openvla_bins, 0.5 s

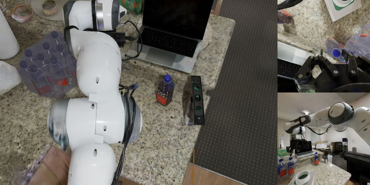R -128 -174 1120, -1 56 83, -100 3 -4, 64. Camera 1034, 0 -56 -83

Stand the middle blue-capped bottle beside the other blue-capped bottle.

115 122 133 128 124 123 186
